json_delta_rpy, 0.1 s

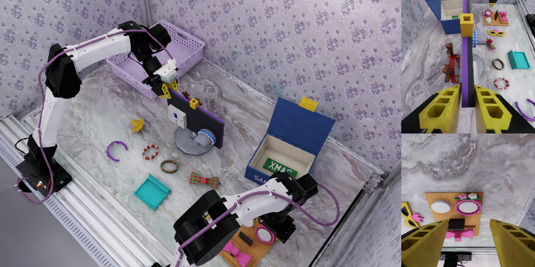R 314 -396 74, -4 0 -100, -2 -100 1, 68. L 430 112 175, 0 -70 -71, -100 -3 3, 18. Camera -68 -481 1057, 42 38 -82, 67 -74 -1

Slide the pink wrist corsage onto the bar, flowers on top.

{"right": {"position": {"x": 0.5, "y": -0.4, "z": -1.8}, "rotation": {"roll": 0.0, "pitch": -0.3, "yaw": 0.1}, "grip": 0.74}}
